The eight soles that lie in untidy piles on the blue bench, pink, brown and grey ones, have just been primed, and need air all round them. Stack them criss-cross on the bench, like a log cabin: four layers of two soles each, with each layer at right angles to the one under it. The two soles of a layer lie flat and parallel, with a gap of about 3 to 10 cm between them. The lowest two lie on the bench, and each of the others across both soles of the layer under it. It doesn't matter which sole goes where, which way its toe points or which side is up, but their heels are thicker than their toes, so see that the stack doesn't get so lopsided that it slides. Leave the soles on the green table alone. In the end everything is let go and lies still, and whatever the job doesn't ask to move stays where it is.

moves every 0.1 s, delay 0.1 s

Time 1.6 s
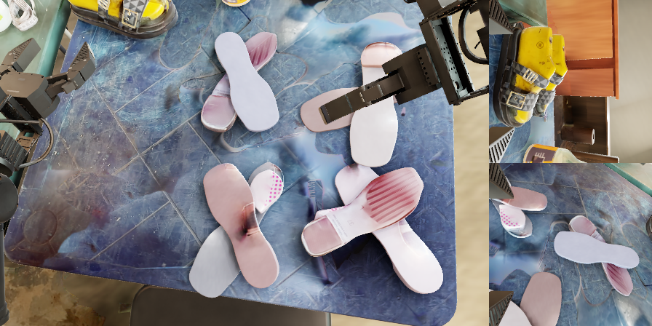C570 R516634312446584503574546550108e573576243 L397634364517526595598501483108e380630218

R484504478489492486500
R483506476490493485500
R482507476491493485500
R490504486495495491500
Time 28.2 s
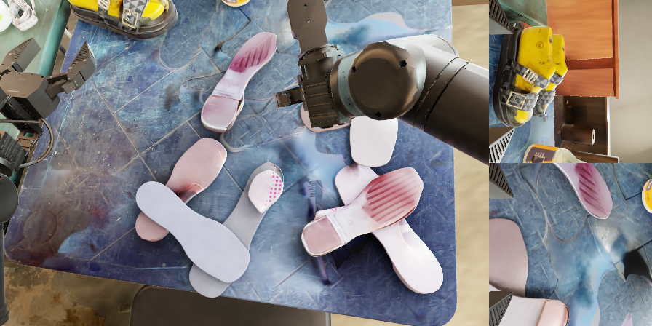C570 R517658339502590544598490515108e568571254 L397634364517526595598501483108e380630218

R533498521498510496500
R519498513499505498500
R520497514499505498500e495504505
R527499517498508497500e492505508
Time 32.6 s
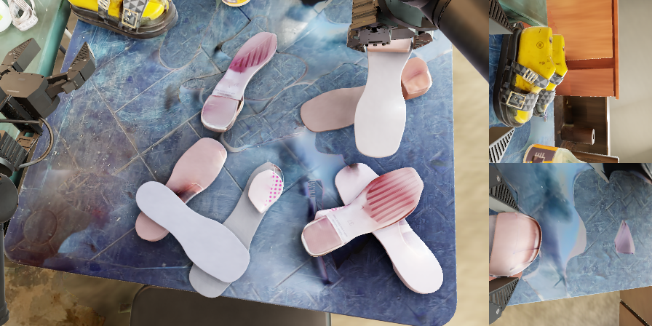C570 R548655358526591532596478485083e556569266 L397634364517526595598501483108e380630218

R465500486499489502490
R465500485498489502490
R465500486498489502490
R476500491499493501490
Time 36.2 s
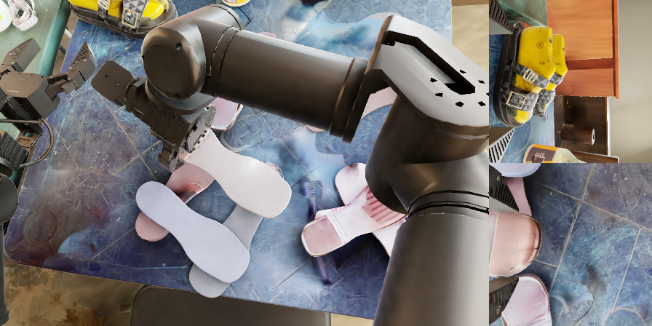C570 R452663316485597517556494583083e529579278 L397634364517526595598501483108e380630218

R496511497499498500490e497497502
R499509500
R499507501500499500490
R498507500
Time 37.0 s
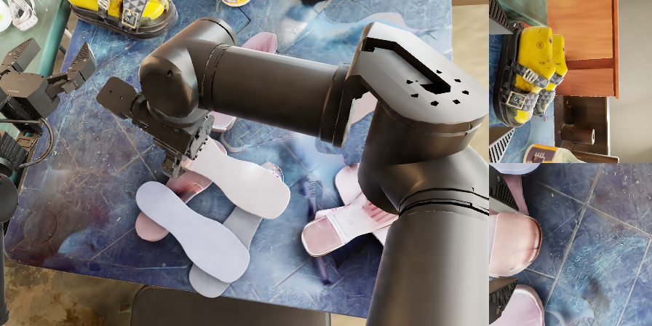C570 R450670314485598516552495585083e527580278 L397634364517526595598501483108e380630218

hold
hold
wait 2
R500500500500500500526 L503501498498502496500
R500500500500500500526 L505501495495504493500
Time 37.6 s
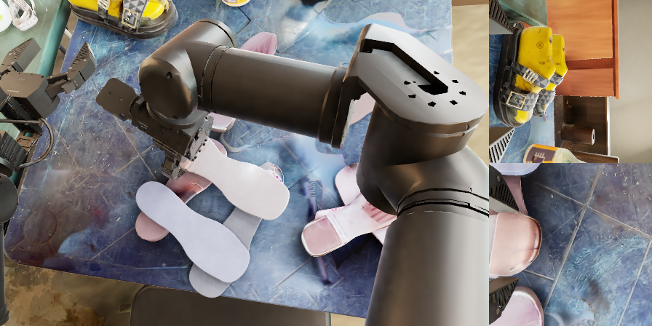C570 R450670314485598515552495585084e527580278 L398634363519527595598498481108e379630218

R500500500500500500523 L506500493492505490500e484497504
R500500500500500500512 L508498492492507488500e479495506
L506500490491509489500
L508502489489509489500
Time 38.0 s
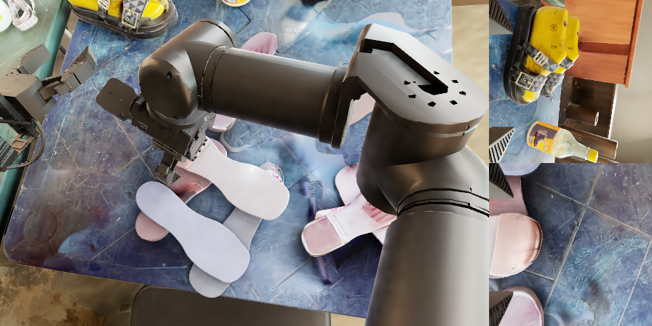C570 R450670314485598515552495585108e527579278 L402636359534534588593478472108e374629220

R503488498499498500500 L509500489489510492500
R506476495499497500500 L510499489489511495500e478491519
R516475491500492499500 L509500490489510498500e477490521
R524482484500487499500e527478498 L508503490490509501500
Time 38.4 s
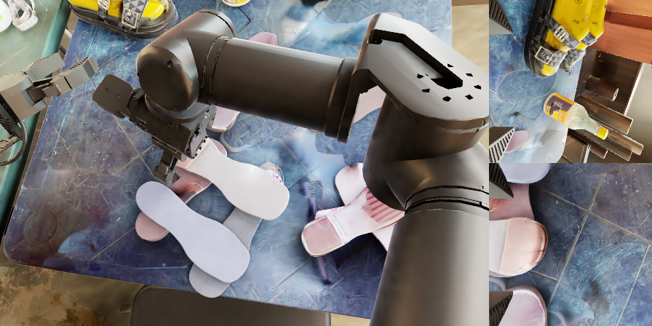C570 R453663312484598513547496588108e531576278 L407637354550544574586464463108e369626226

R524488484500488499500e526479497 L509501492492508502500
R526492484500489498500 L511501491492507504500
R528496479499487498500 L513502489491508505500
R526498480499488498500 L512501490492507505500
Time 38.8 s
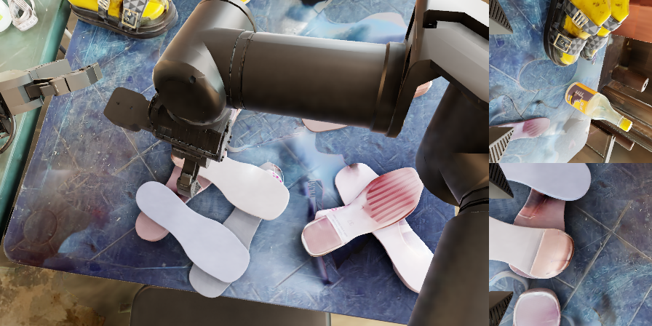C570 R463660304484598509530497595108e541569276 L412639349556556561583462459108e365623235

R526498480499488499500 L512501492493506507500
R528499478499487499500e527480488 L515503489492507508500e494488525
R527499481500489498500e524480488 L514502490493507507500e493487523
R528499481500488498500 L512504491494505509500
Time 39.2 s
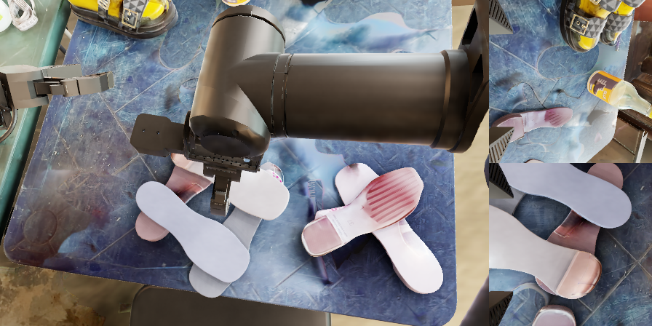C570 R474660296484599505513498599108e551564271 L417640345555568549582465455108e363618244

R528499479499487498500 L518505489493505510500
R527499479499489498500 L516505490494505509500
R526499479500488498500 L515508491494504510500
R529499478500487498500 L522510489494504512500e500481526
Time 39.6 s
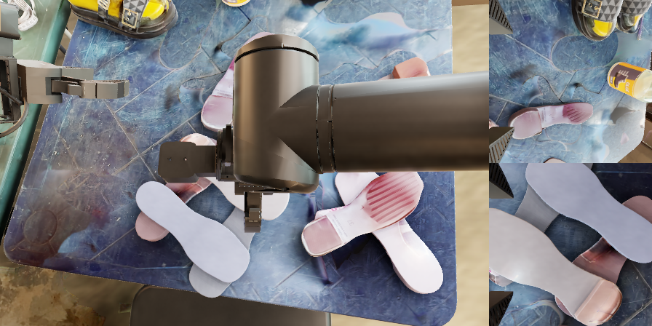C570 R484660289486599501495498600108e560558265 L425642340549579538583471453108e361612253

R526500478499489498500 L521510490495504511500e505484524
R525500480499490498500 L523512493496502511500
R526500479499488498500 L529513493497501511500
R527500478499488498500 L536513491497502510500e517488522
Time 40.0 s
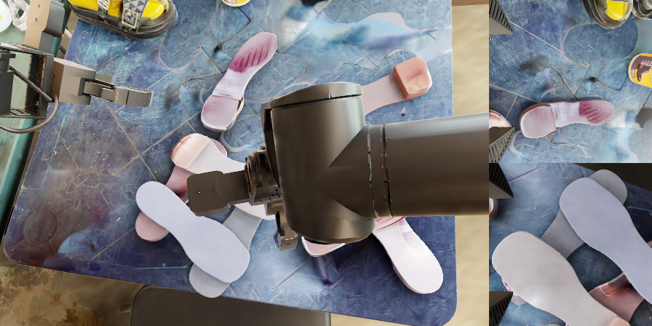C570 R495660281489599498477499597108e569553256 L435647336536588532586482452108e364607262

R526503479500489498500e520497469 L534513495498501509500e513487520
R526506479500489498500e519500467 L531515499500499510500
R523507478499490499500 L532514499500499508500
R515504485499494499500 L523509498500500504500e511492511
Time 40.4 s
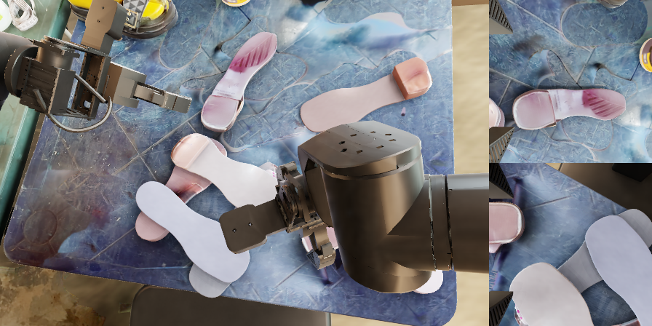C570 R505662273491600497461500592108e575552246 L449652336525592530588492453108e372605268

R509509492499497499500 L516507501501499503500e504490510
R506512495500497500500 L513507503501499504500
R507514495500497500500 L516507501501500503500
R505512495 L513505502501499503500
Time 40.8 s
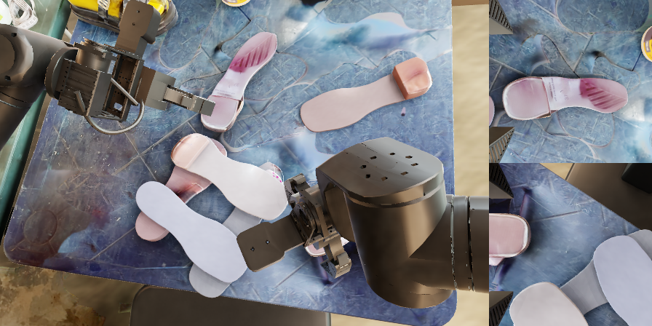C570 R508666271492600496456500590108e577552243 L455655336520593532589496454108e376603271

R504509496499499499500 L510504502
R503507497 L509503501e503493506
R503506498500498500500 L507503501501499501500e501493506
R503506498 L505503502
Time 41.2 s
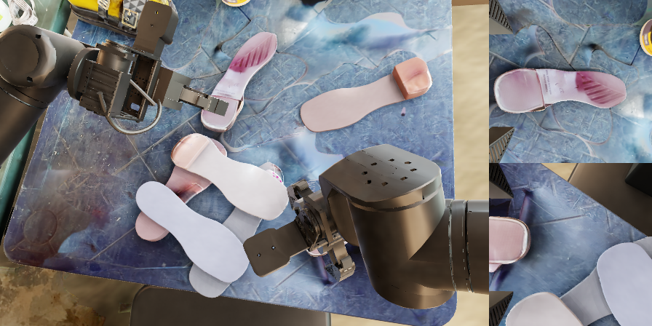C570 R509669270493600496454500589108e577553243 L459656337518593533589498455108e380602273

R503506497 L506503501500500502500
R503506498500499500500 L507503501500500502500
R502504498 L505502501
R502502499 L502501500
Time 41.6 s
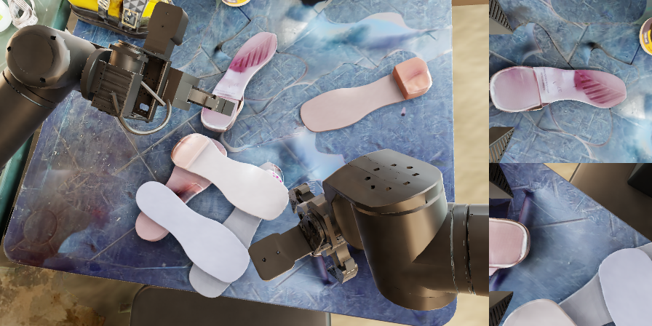C570 R510671269493600495453501588108e577553243 L461658337516593533589500455108e381601274

Le497496502
Le496496502
L499499501
hold
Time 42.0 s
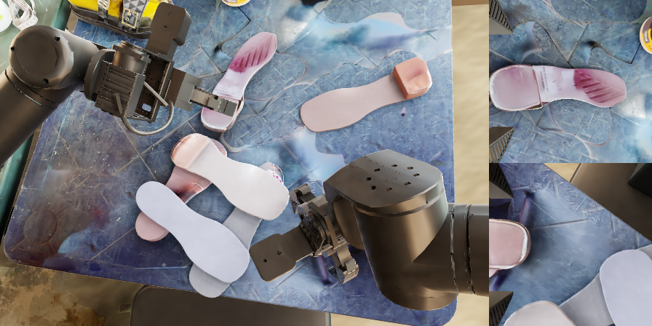C570 R510671269493600495453501588108e577553243 L461658337516593533590501455108e381600275

hold
hold
hold
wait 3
R500500500500500499460 L501504501
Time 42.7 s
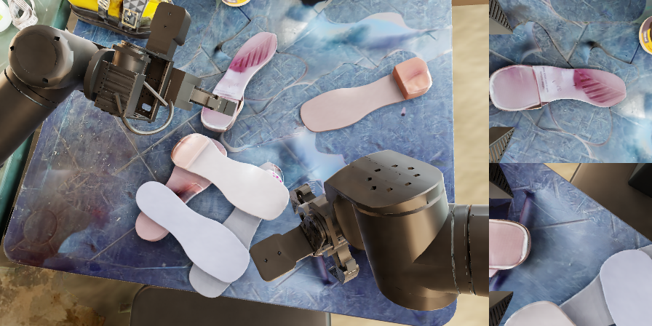C570 R510671269493600495453501588108e577553243 L461657337516593533589501455108e382600275

R500500500500500500460 L503507501
R498499500500500500460 L505513501
R499499501500500500460 L508516500500499500500
R499499501500500500460 L506518499
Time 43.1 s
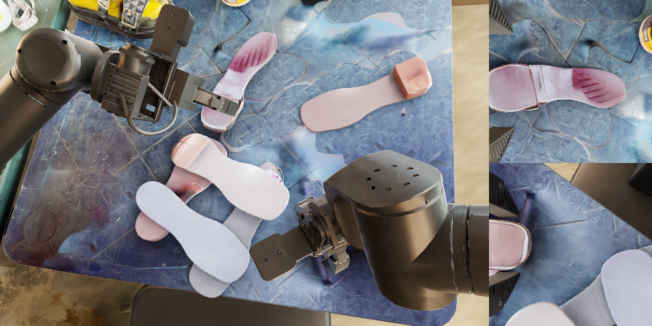C570 R510671269493600495454501589062e577553243 L463661339515593534590501456108e383601275

R500500500500500500460 L505519498
R500500500500500500460 L503519498
R500500500500500500460 L503519497
R500489500500500500460 L502519497e500500500
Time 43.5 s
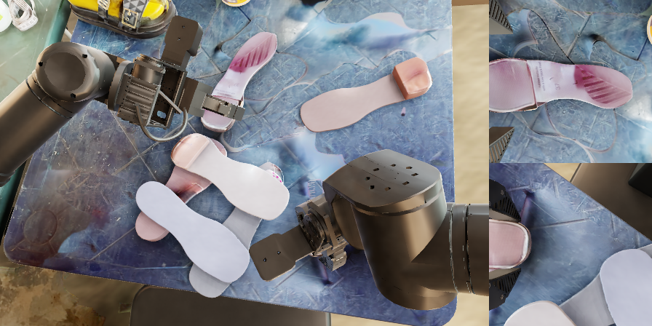C570 R510671269493600495453501589061e578553242 L464668339515593534590501456108e384602274

R500480500 L502518498e499499501
R499483502 L498512500
R499486503 L497505501
R500487501
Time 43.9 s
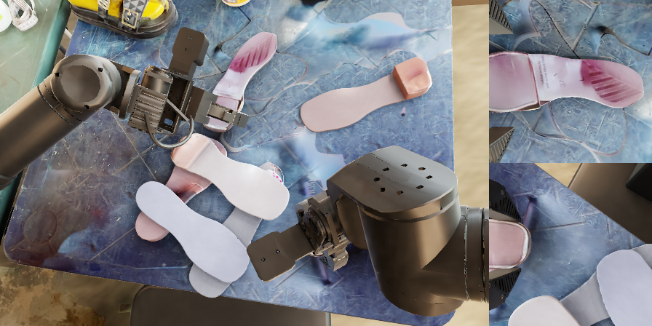C570 R510665268493600495453502589061e579552239 L465673338516593534590501456108e384602274

R500487502
R500489501
R499491502
R500492502
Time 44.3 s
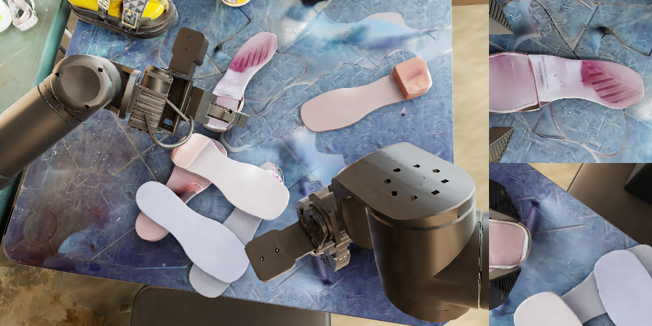C570 R510661269493600495453501588061e580551236 L464673338516593534590501456108e384602274

R500492501
R499492501
R499493501 Le497495503
R500496501 Le497495503
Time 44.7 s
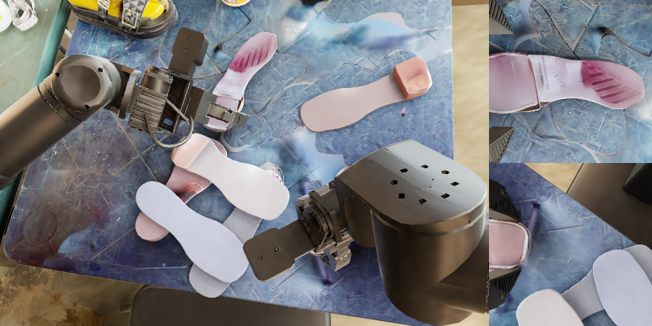C570 R510658269493600495453501589061e581551234 L464673338516593533590500456108e384602274

hold
hold
L502500499
hold
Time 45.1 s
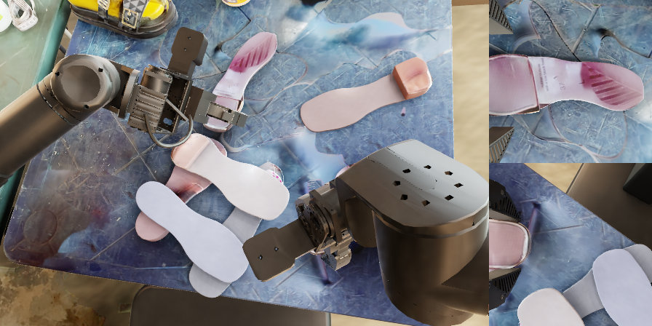C570 R510657269493600495453501589061e581551234 L464673339515593534590501456108e383601274

hold
hold
hold
hold
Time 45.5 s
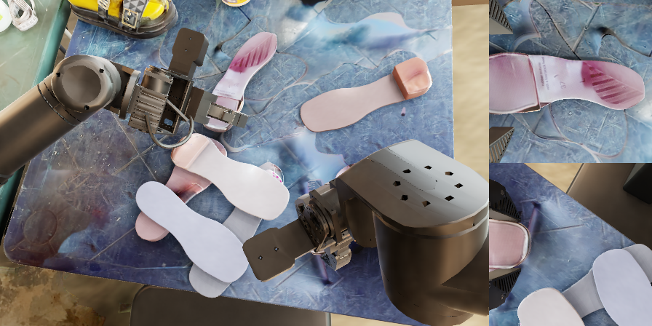C570 R510657269493600495453501588061e580550235 L464673338515593534590501456108e383601275

R489500499501497500490 L501500498500500500460
R478500497501494499490 L502501496500500500460
R468500493501490499490 L502501497500500500460
R464500492501489499490 L501502497500500500460
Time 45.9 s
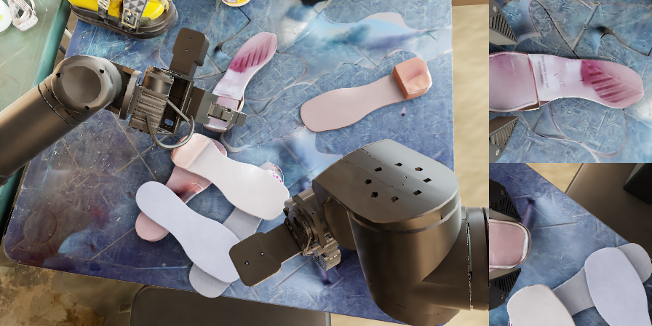C570 R503657268494600497448499585061e576549244 L465673338515593534590501456076e383601274

R469500492500491500490 L500502499500500500460
R468500493501491500490 L500501499500500500460
R466501493501490499490 L500501499500500500460
R468500492500490500490 L500501499
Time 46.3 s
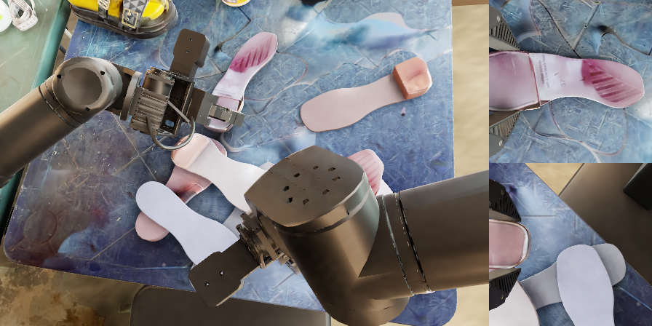C570 R490657265496600498437499578061e566550259 L465673338515593534590501456077e383601274

R468500493501491500490e473514528
R465501493502491500490e468517530
R467501491501491501490 Le498495503
R469504492500491500490 L500493499e497493505
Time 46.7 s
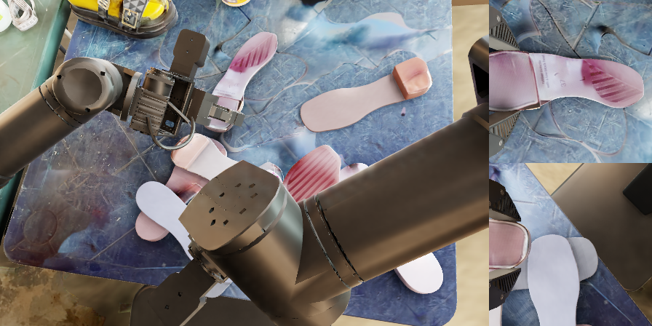C570 R478657263496600500428497569061e553554271 L465673338516593534590501457077e383601275

R470506494501492500490 L500486499
R472506495501492500490 L500482502
R483504496500495500490 L500486504
R489508499500497500490 L499486504
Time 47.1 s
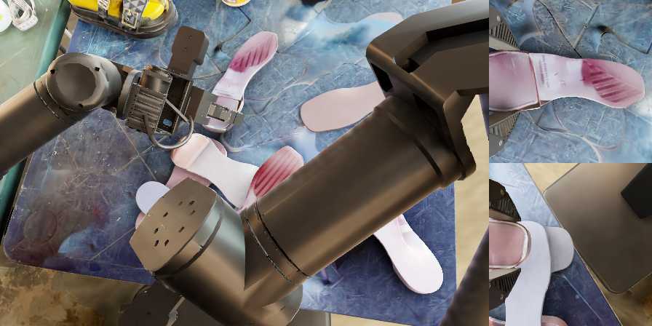C570 R468659260497600500421497562061e542558278 L465669337515593533590501456077e382599276

R493512499 L499484503
R494513498500498500490 L500483505
R495511498 L500486504
R495509499 L499488503
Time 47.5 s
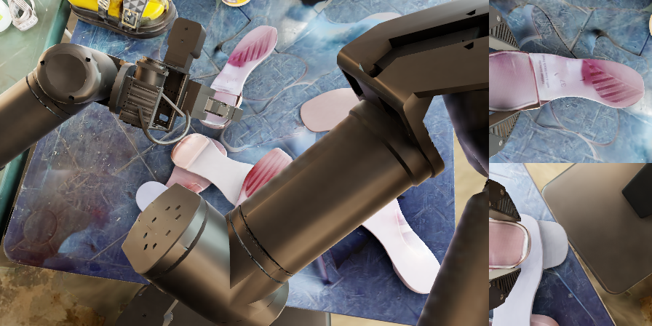C570 R466663260497600501420497560061e538560279 L465664337515593533590501456077e382598276

R496508499500499500490 L499489504
R496507499 L499489504
R496507499500499500490 L500489504
R496507499 L500490503
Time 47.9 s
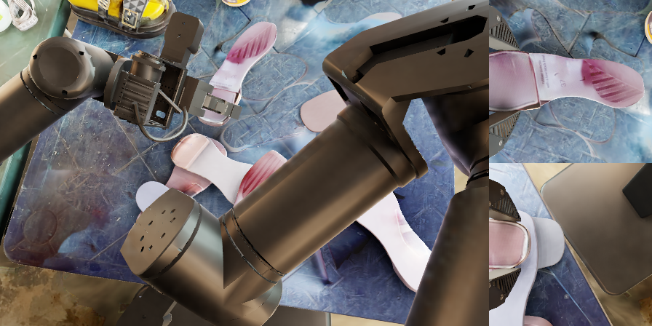C570 R464666260497600501419497559061e536562280 L465661337515593533590501456077e381597277

R497504500 L500493503
R499502500 L500495503
L499496503e498495503
L499496503
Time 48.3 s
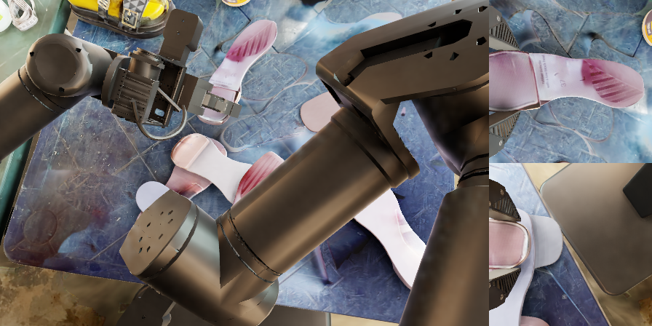C570 R464667260497600501419497558061e535563280 L465660337516593533590500456077e381597277

L499497503
L500498503
L500498502
L500498501
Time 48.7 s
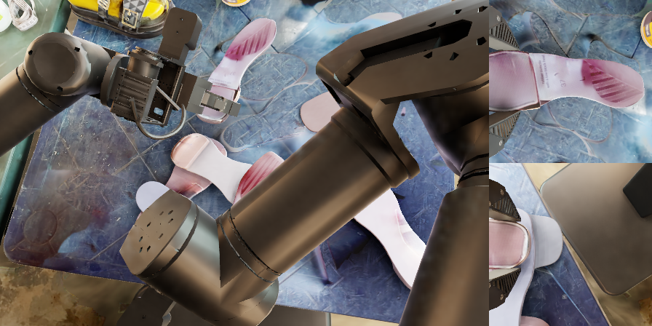C570 R464667260497600501419497559061e535563280 L465660337515593534590501456077e381596277

hold
hold
hold
hold
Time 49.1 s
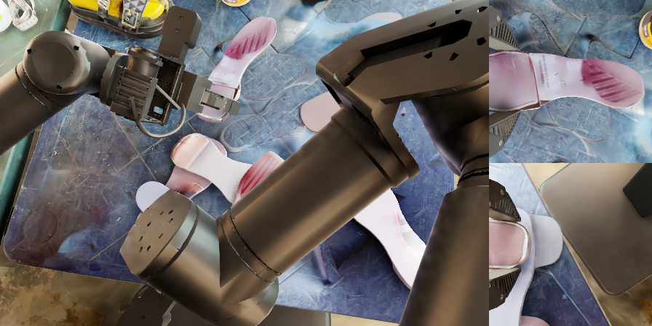C570 R464667260497600501419497559061e535563280 L465659337516593534590501456077e381596278

hold
R499500500500499500540
R499500500500499500540
R500500500500500500540
R501500500500500500526
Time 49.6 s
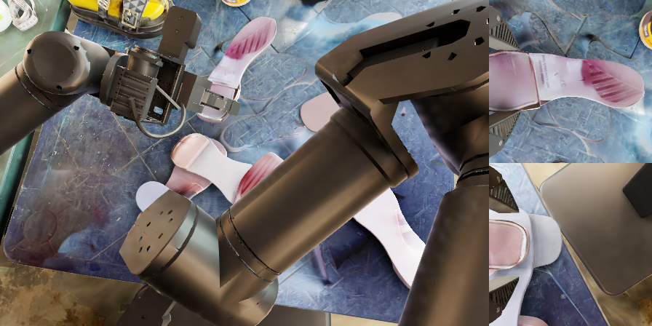C570 R464667260496600501419497558096e535563280 L465659337515593534590501456077e381596278

R500500500500500500512
R500500500500500500505
hold
hold
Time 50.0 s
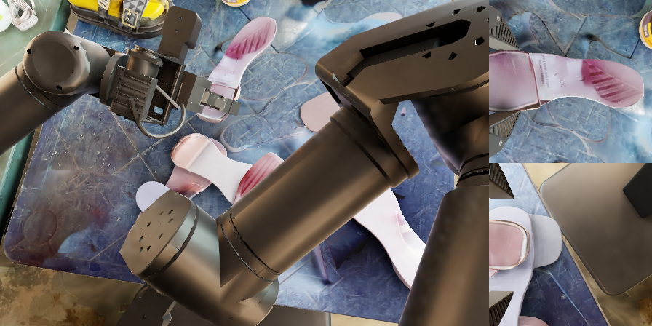C570 R464667260497600501419497558108e537562280 L465659337515593534590501456077e381596278

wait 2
R506490500500502500500
R511480500500504500500
R520481501500511499500
R527487503501518499500
R530493501500520500500
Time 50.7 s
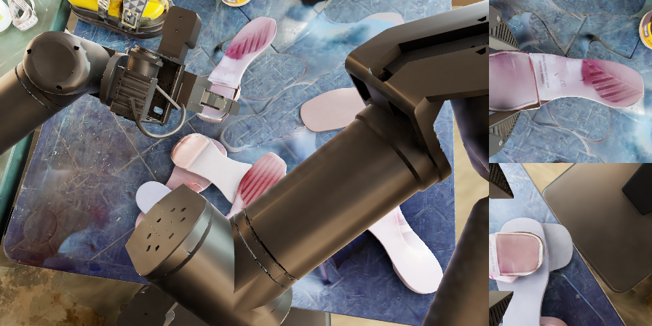C570 R472660262498600503429497570108e544562276 L465660337515593534590501456077e381596278

R530496499499519500500
R531498501499520500500
R531499501499520500500
R532500501499520500500
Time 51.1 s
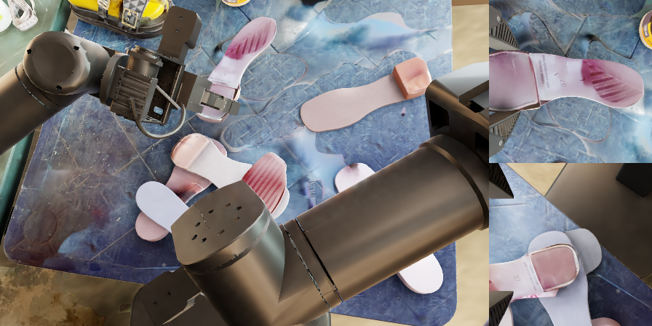C570 R485659263499600503451497587108e556568266 L465660337515593534590501456077e381596278

R531501500499520500500
R532501499499520500500 L496499493
R531500499499520500500 L492499485500501501490
R532500498499520499500e519496475 L488499476500501502490e481504493
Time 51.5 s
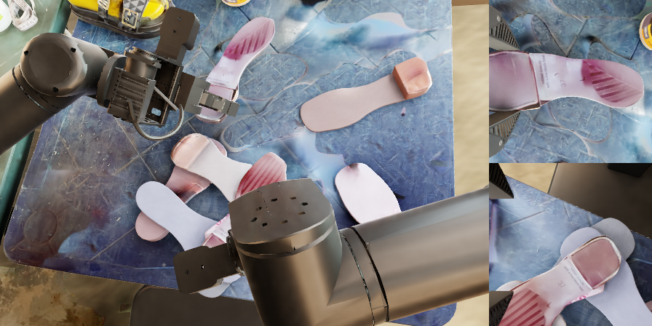C570 R498659264500600502478498598108e567571254 L463659335515593534590502456077e378596276

R531500498499521499500e515489481 L486498470500502502490e477504491
R534498502500523499500 L485499467501503502490
R536497503500524499500 L485499467
R534499499500522499500 L486498466500502501490
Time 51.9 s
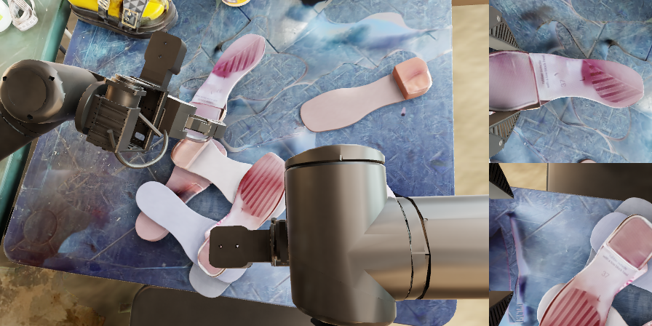C570 R510659264501600501507499600108e574568244 L457658323513593535589505454077e369598272

R533501496499520500500 L485498468500502502490
R533501493499520500500e515482469 L486497468500502501490e477495493
R534500492499521499500 L485498468500502501490e475492493
R533500493499521499500 L484497468501503502490
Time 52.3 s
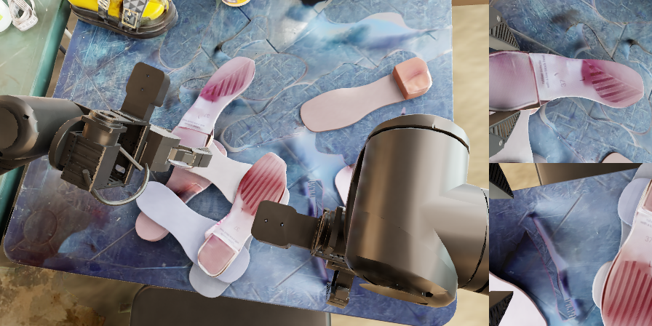C570 R523659261502600499535500594108e581563231 L450657310511593535588507453077e360599268

R534500494499521499500 L485497468501503502490
R534501491499520500500 L485499467
R534502492499520500500 L485499466500502502490e480491493
R533504491498520499500 L484500467501502502490e480488494
